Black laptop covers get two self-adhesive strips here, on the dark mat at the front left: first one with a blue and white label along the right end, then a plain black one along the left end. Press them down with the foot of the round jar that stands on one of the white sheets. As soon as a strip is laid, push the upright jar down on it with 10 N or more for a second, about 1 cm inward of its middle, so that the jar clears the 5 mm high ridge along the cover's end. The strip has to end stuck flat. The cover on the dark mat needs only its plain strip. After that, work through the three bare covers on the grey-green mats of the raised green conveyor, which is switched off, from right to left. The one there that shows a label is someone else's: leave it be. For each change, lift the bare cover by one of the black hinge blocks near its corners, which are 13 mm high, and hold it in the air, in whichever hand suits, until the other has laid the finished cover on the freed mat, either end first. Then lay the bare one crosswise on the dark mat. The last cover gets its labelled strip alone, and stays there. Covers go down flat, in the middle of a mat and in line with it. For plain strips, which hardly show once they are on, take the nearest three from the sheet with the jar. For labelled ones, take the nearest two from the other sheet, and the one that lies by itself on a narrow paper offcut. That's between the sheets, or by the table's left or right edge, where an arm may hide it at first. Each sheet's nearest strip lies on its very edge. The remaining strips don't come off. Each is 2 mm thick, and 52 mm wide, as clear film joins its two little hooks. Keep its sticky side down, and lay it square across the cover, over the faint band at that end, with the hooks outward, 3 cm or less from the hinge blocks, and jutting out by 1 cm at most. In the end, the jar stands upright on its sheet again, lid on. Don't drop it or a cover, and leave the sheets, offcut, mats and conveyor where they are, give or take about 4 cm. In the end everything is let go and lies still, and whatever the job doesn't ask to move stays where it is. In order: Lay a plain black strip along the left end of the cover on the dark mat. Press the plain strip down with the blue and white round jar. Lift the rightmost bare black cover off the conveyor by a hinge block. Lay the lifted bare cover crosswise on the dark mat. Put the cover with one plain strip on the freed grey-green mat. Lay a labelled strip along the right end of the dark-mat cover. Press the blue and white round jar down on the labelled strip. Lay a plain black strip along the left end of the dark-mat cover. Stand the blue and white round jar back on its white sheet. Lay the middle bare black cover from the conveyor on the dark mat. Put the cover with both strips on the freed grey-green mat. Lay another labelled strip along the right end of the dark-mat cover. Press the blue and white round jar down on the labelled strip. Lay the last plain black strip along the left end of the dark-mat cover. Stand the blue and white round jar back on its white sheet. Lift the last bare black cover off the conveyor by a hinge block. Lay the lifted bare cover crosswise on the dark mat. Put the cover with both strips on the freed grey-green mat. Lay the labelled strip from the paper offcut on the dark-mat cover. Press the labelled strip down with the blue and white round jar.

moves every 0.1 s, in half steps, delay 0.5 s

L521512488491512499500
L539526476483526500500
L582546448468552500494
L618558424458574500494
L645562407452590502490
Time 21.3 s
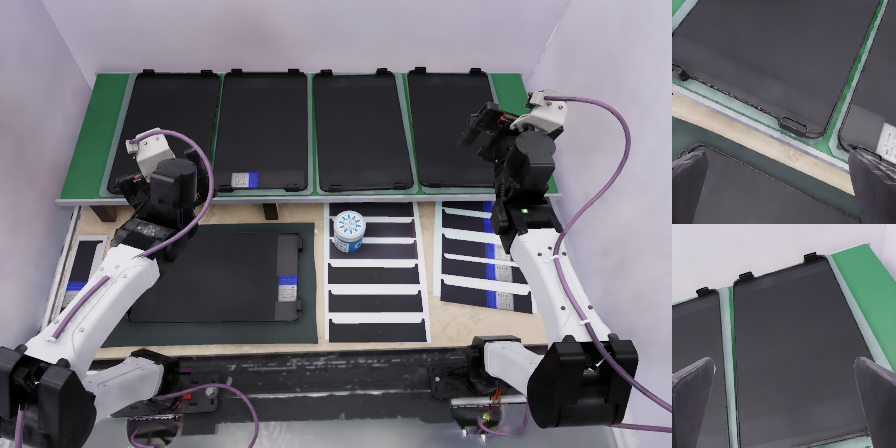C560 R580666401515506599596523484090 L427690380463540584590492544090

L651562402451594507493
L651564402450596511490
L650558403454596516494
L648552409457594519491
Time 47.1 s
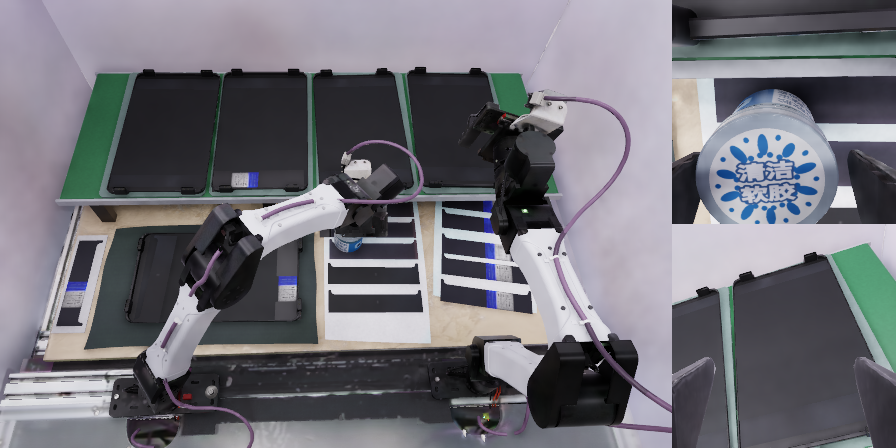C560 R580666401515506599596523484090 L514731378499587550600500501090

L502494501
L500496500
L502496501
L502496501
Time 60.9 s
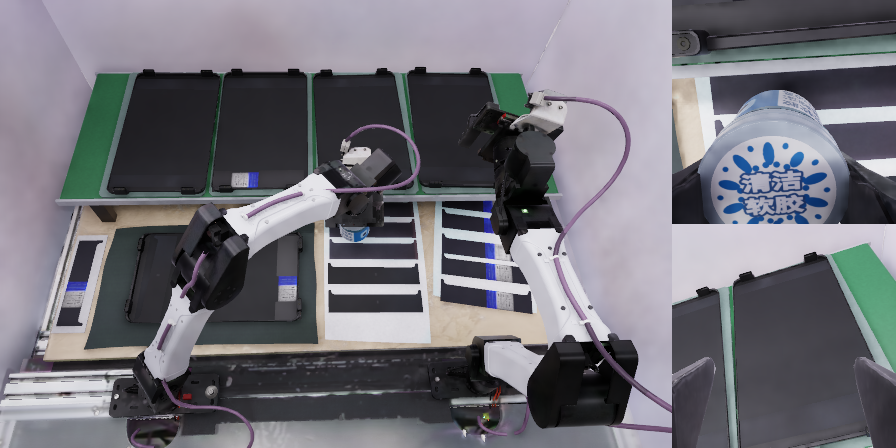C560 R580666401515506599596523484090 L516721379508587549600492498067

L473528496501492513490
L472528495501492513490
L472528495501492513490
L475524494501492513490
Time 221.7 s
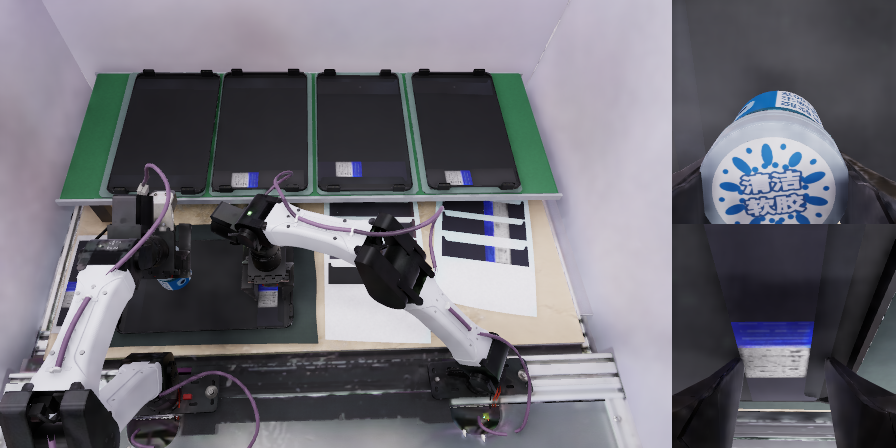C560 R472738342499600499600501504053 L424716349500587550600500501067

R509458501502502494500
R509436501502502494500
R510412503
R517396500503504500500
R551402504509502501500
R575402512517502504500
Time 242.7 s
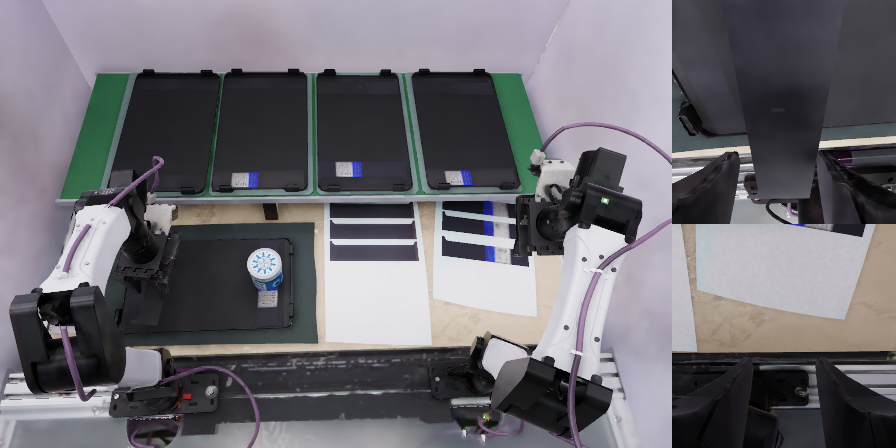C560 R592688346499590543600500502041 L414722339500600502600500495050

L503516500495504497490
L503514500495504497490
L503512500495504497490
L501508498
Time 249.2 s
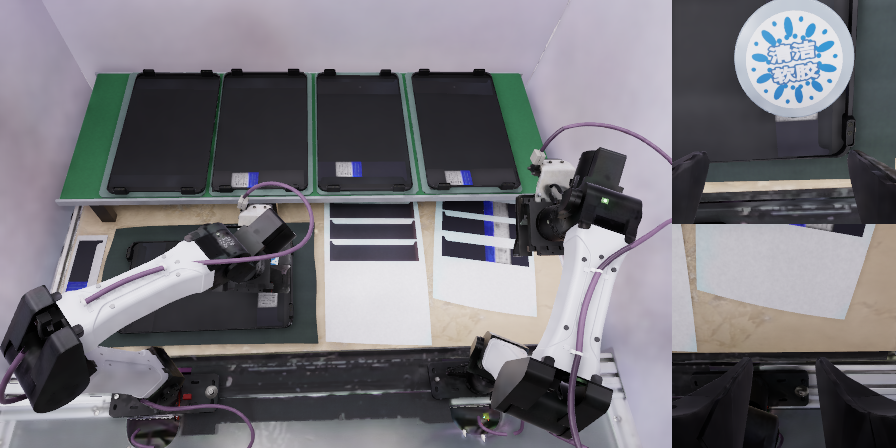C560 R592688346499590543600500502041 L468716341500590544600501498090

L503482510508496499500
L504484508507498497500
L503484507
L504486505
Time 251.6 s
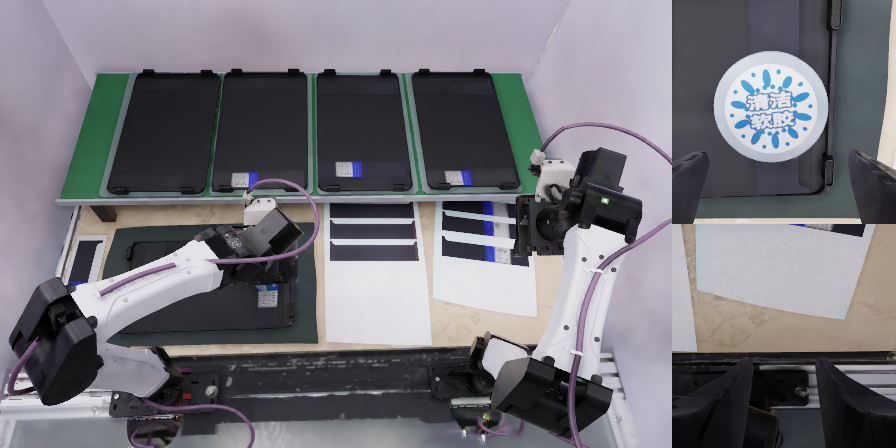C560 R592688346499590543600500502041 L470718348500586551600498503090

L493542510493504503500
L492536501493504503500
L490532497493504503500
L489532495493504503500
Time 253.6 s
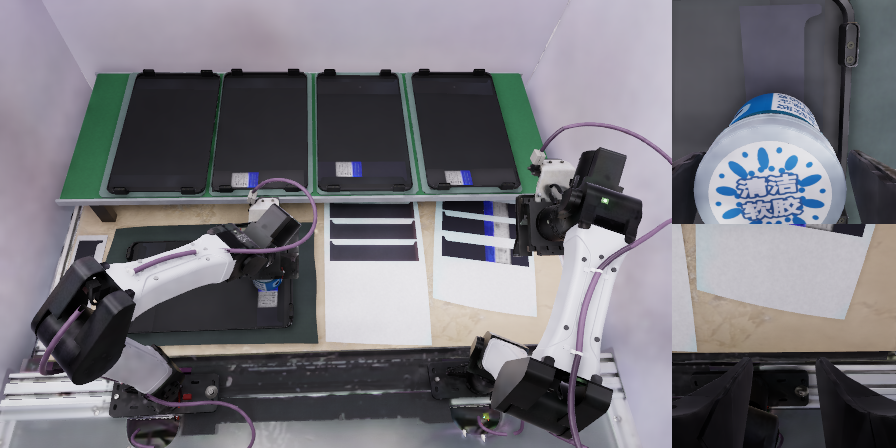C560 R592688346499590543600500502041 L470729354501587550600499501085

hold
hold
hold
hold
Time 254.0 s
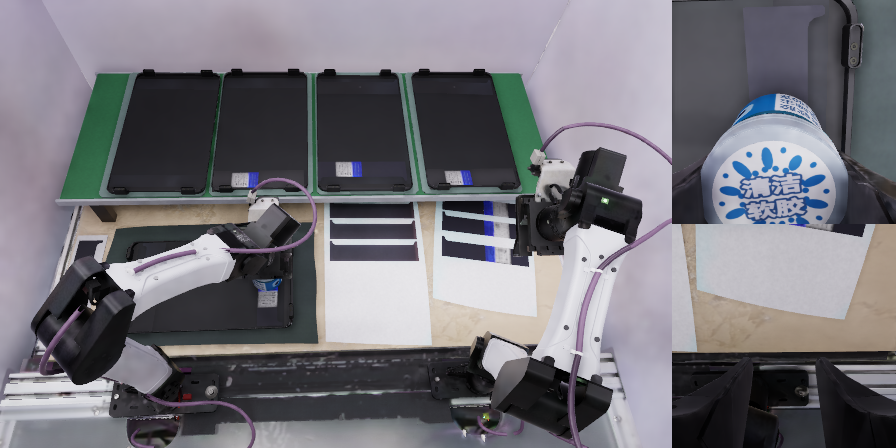C560 R592688346499590543600500502041 L470729354500587550600500501067

L500494500
L500490500
L501472496
L500454493
L486432485
L479412485500500500490
L447414489502510497490
L415430491501520498490
L373458493502522501490
L348484490501526506490
L339502488500528507490
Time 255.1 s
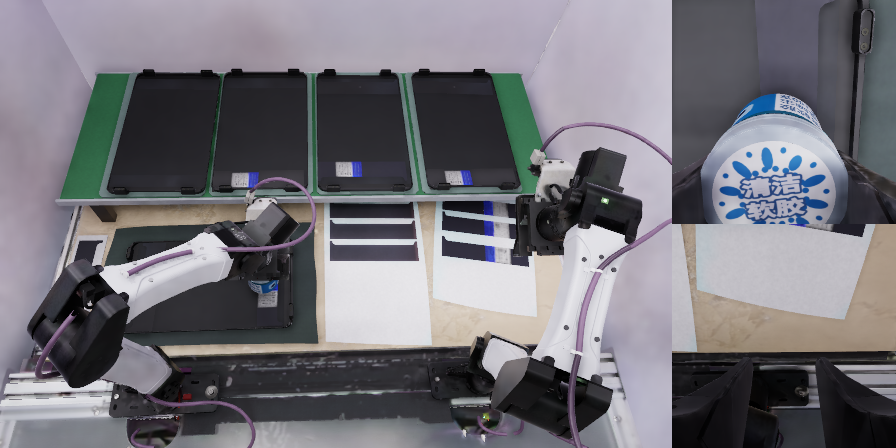C560 R592688346499590543600500502041 L468726352498588547600502501067

L341502495503528507490
L344500502507520505490
L345502507509512504490
L372516504505508503490
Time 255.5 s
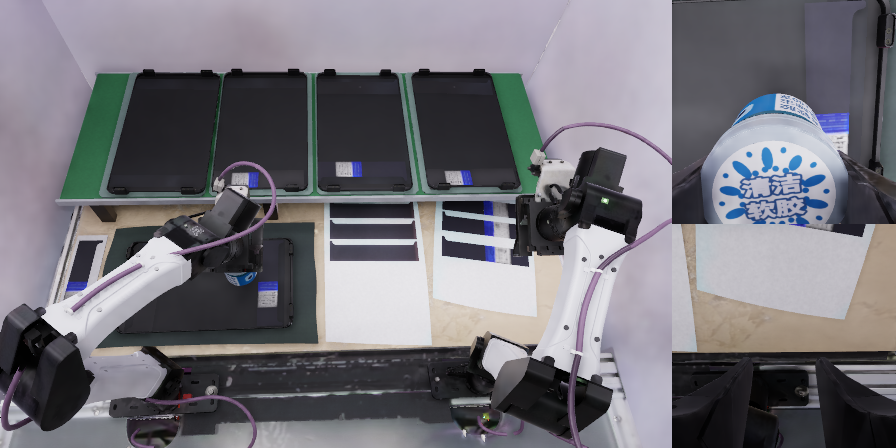C560 R592688346499590543600500502041 L450715351503587550600498499067

L398528506503504502490
L446530513504510501490
L478526521507514500490
L496510527510514500490
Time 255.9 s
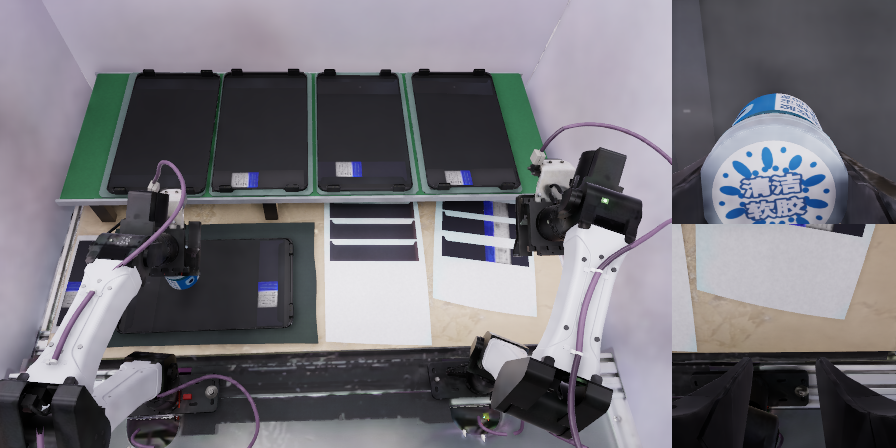C560 R592688346499590543600500502041 L421716349498587549600500503067

L499498529512512501490
L499494526512508501490
L499492522510508500490
L499494522509506501490
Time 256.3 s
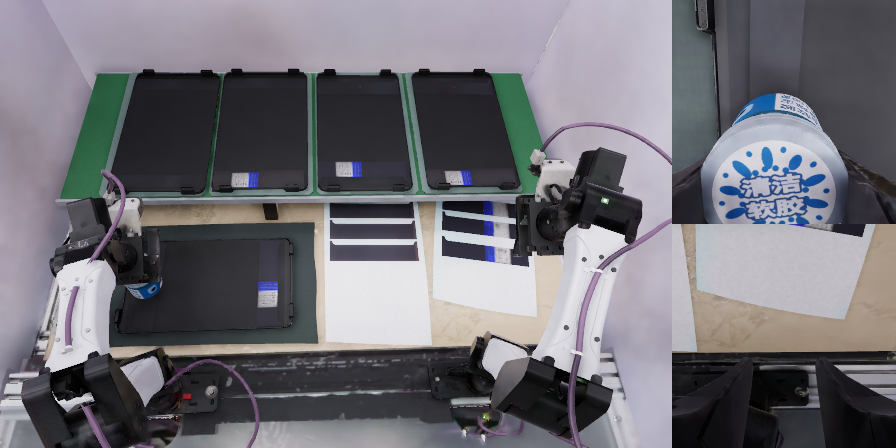C560 R592688346499590543600500502041 L408721346496589545600500508067

L500494520509506501490
L500494517507504500490
L499496512
L500498507
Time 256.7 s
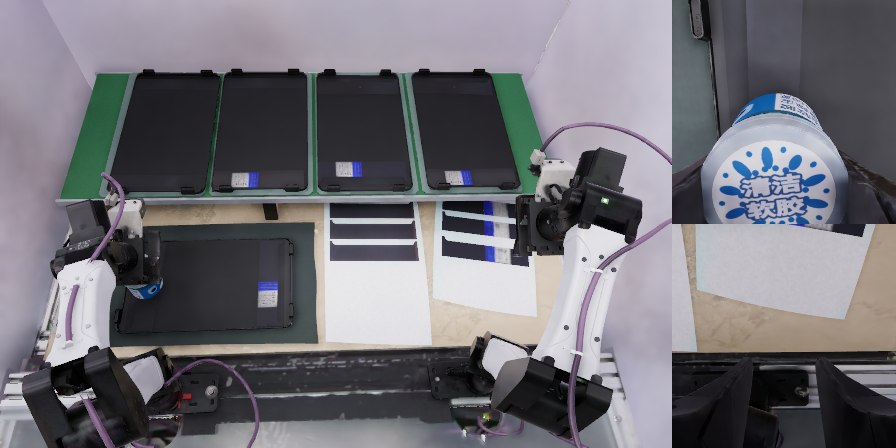C560 R592688346499590543600500502041 L408722347498588547600500504067

hold
hold
hold
hold
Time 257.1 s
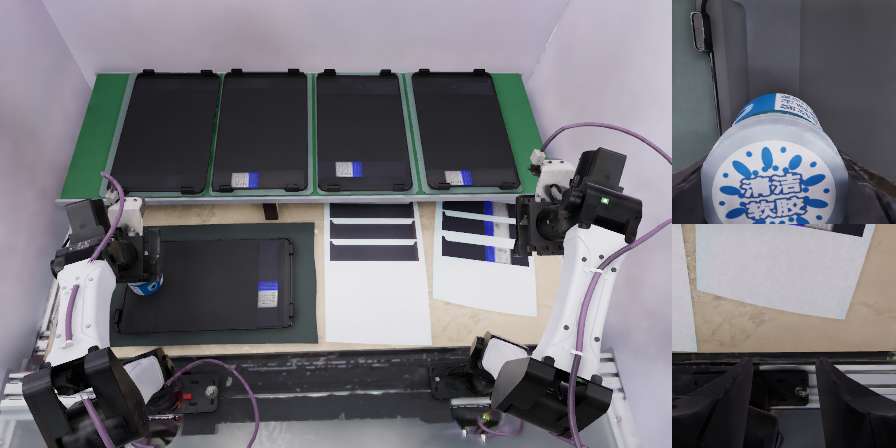C560 R592688346499590543600500502041 L408722349499587549600500502067

L499504502502500501490
L498510503505500503490
L498520503508500503490
L499530502508500503490
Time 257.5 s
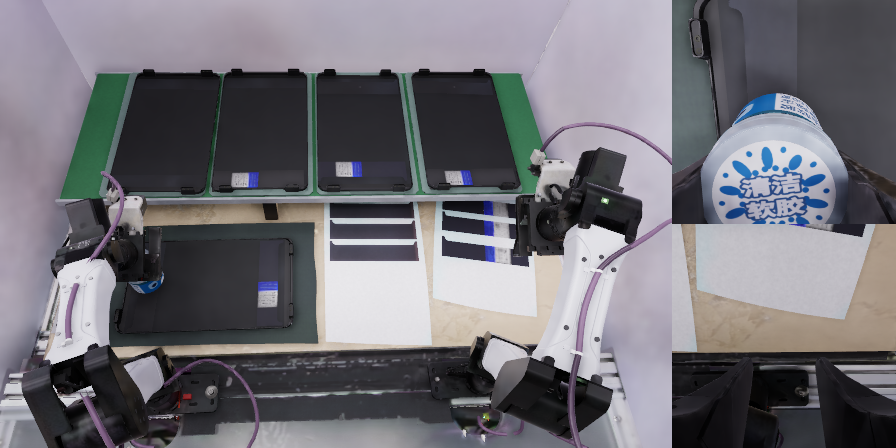C560 R592688346499590543600500502041 L408722350499587550600500501067

L497526500503500502490
L497518505
L497512505502500501490
L499518502496498499490
L502520494492498497490
L501520491492498497490
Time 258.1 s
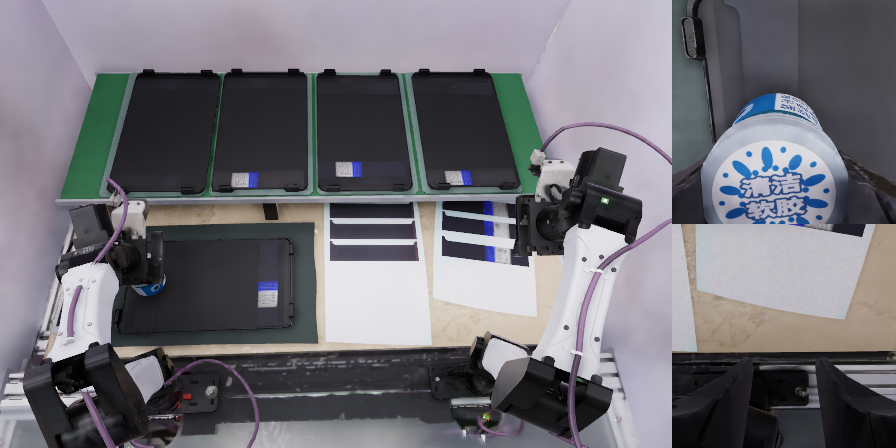C560 R592688346499590543600500502041 L408726349499586550600500501067

L505522476488498496490
L512528459482498494490
L522546425467498491490
L533566391450498487490
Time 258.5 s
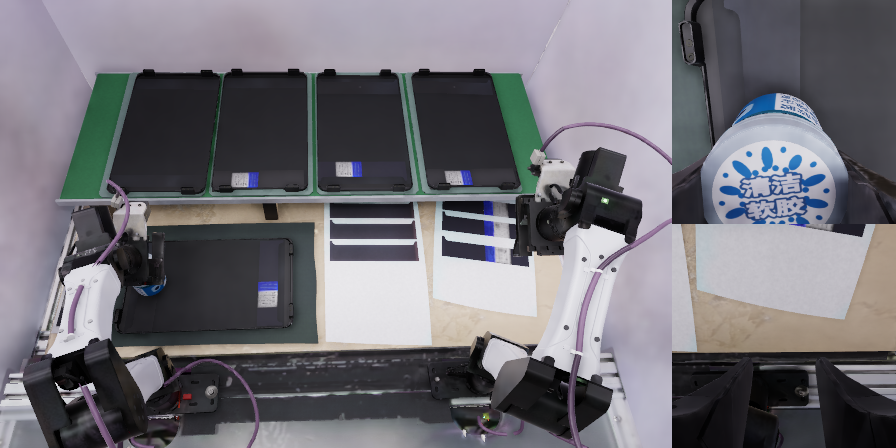C560 R592688346499590543600500502041 L408728350499587550600500501067

L540578369440496484490
L546588346430496482490
L544588345430496482490
L546588343428496480490
L546584346431496480490
L546582346431496480490
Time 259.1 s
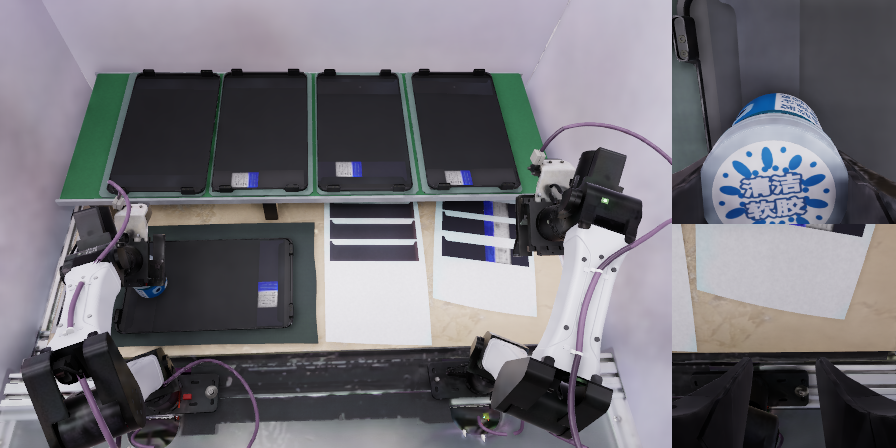C560 R592688346499590543600500502041 L408729350500587550600500501067

L546582346431496480490
L548582347431496480490
L548582347430496482490
L546582346430496482490
L546582346431496480490
L543582347431496480490
L545582348431496480490
L548582347431496480490
L543574361437496482490
L538566375443496484490
L526542415461498489490
L515522452479498495490
L506504477493498500490
L499490502503498502490
L497488500505498503490
L495484504508498503490
L496486502506498502490
L496488502
L499492502
L499492502
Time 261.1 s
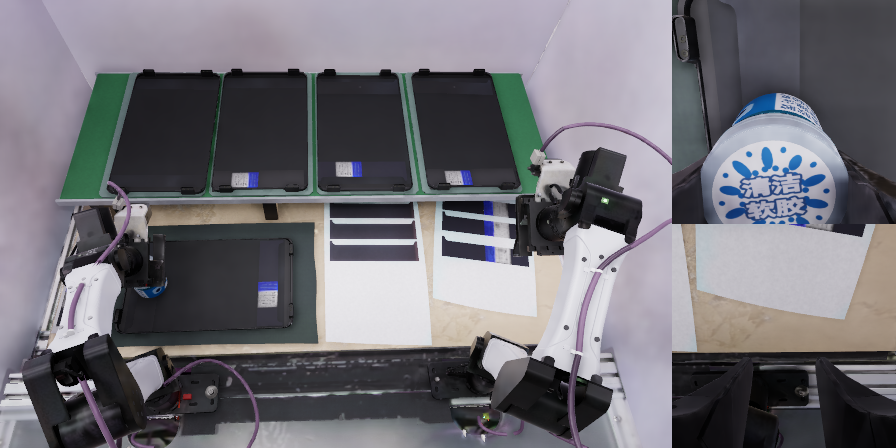C560 R592688346499590543600500502041 L408729350499587550600500501067

L499492502
L499492502
L499492502
L499494502
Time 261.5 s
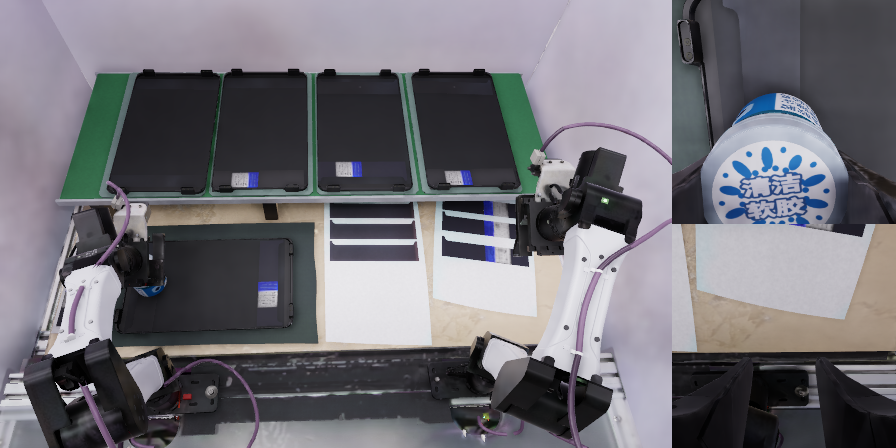C560 R592688346499590543600500502041 L408728350499586552600501501067

L500494500
hold
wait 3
L500490500
L500478500
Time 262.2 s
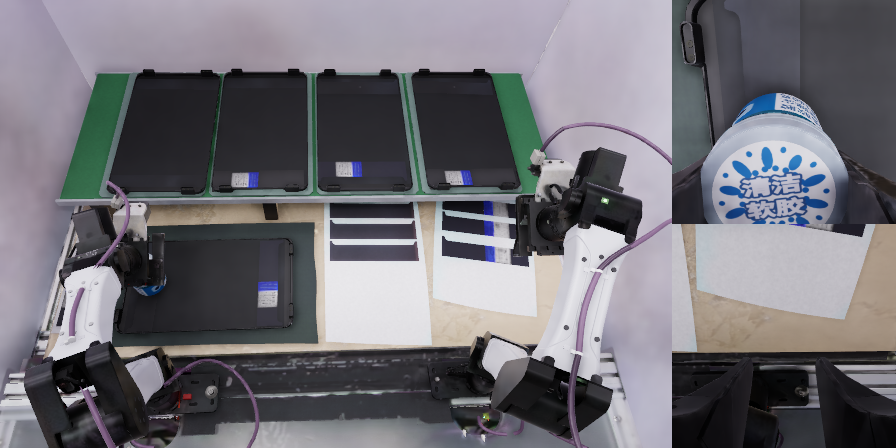C560 R592688346499590543600500502041 L408727350499585553600501501067

L504454498497496500490
L507434497
L531434505498484499490
L553446508496472499490
L603472522497474498490
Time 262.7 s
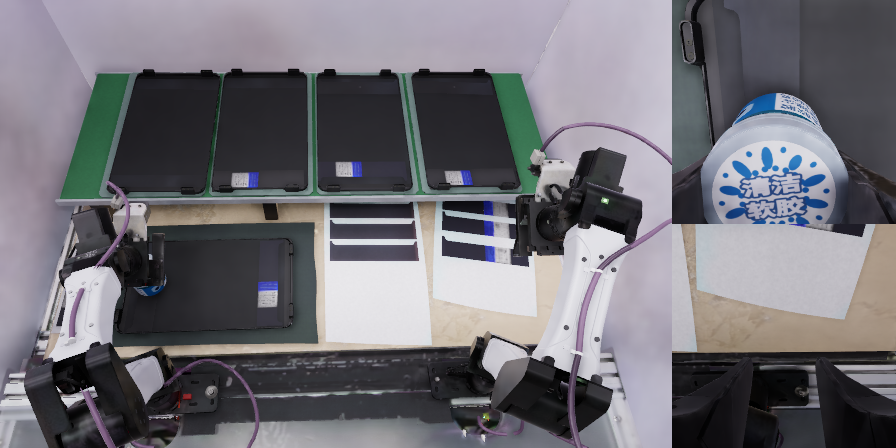C560 R592688346499590543600500502041 L408727350499585552600501501067

L629488533498472496490
L647498541500476497490
L650502548500478497490
L649502550500478500490
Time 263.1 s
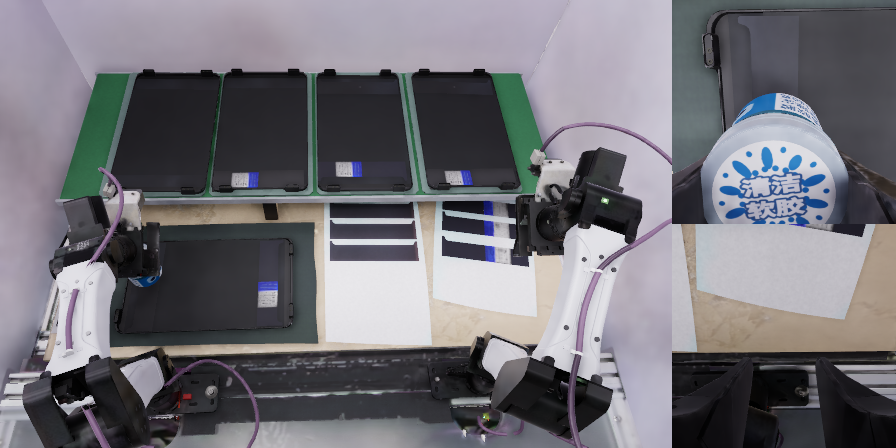C560 R592688346499590543600500502041 L410717352497584554600501503067

L649500553503480502490
L651498554505482503490
L650500551504484505490
L647500549503484507490
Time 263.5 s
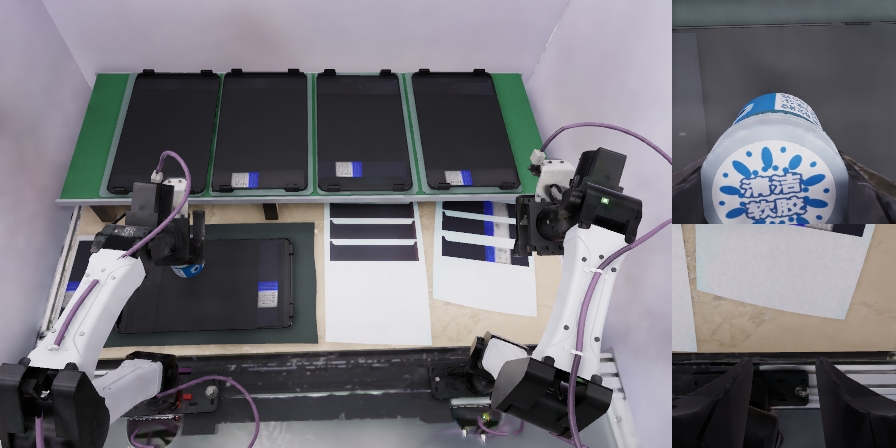C560 R592688346499590543600500502041 L437715356501586551600498501067

L645504545501486508490
L643506541500488510490
L641510539499490512490
L640518541503492510490
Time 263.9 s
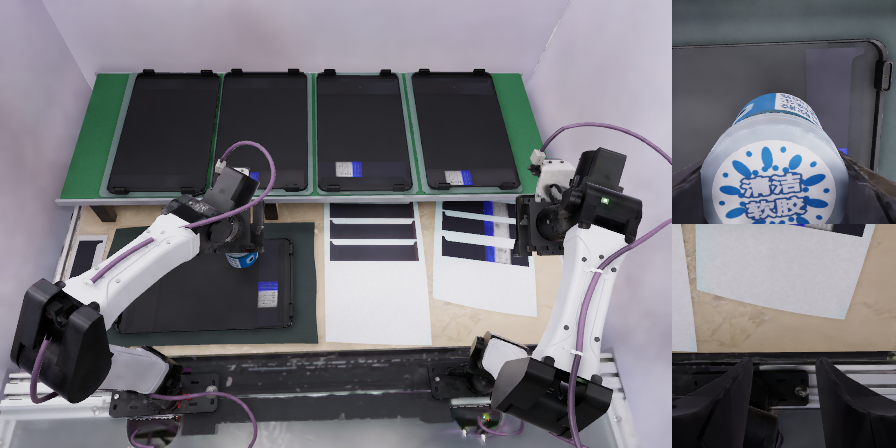C560 R592688346499590543600500502041 L461715362502587549600497500067

L639526543504494508490
L604540533506494509490
L573548525506494509490
L527550514506494509490
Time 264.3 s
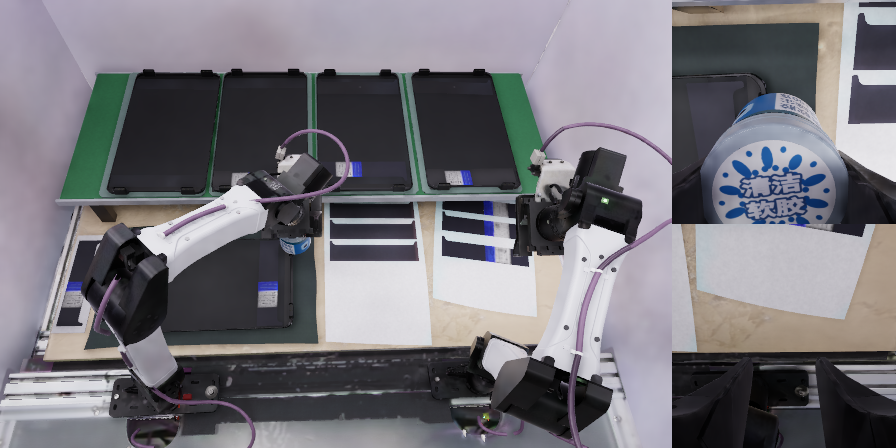C560 R592688346499590543600500502041 L488715370503588548600496500067

L502546511509492509490
L495534511510494507490
L493532513511494505490
L491528509510494507490
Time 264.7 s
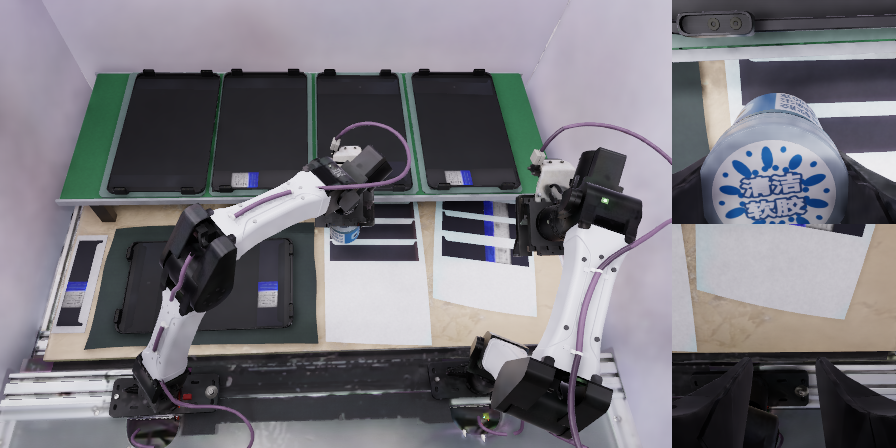C560 R592688346499590543600500502041 L514720378506588548600494499067

L490524507507494507490
L488518506507494507490
L488516506507494507490
L488518503506494509490
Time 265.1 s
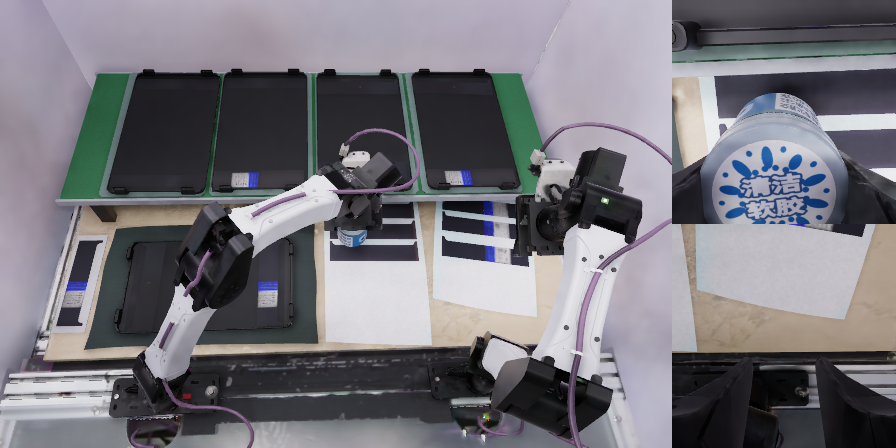C560 R592688346499590543600500502041 L516724379506588548600494499067

L488518503506494509490
L486516502506494509490
L490514500504496508490
L496510499
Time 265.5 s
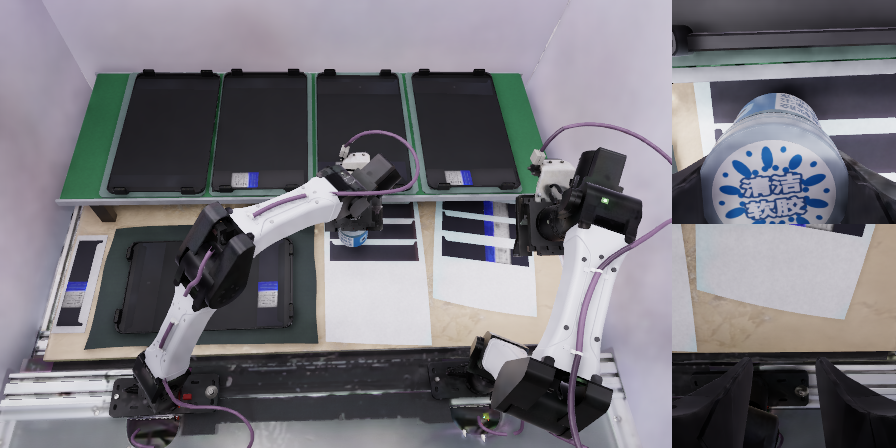C560 R592688346499590543600500502041 L516724379506587549600493499067

L501506498
L504502498
L504500498
hold
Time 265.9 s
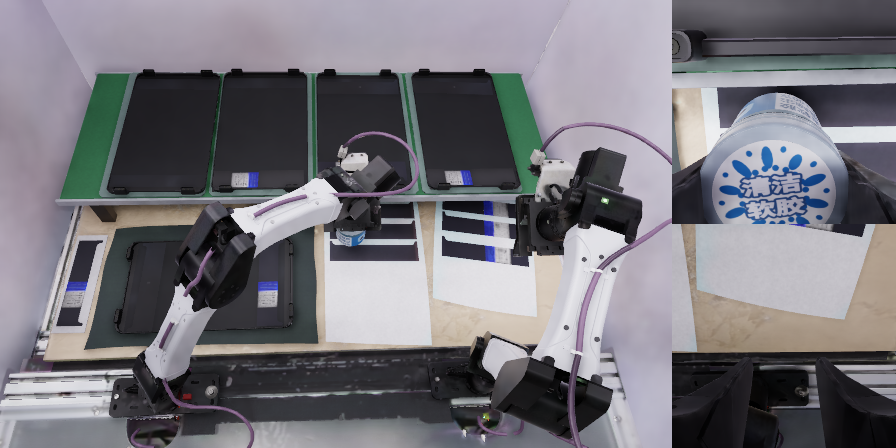C560 R592688346499590543600500502041 L514726380502586551600496502067

hold
hold
L500500500
L500502500
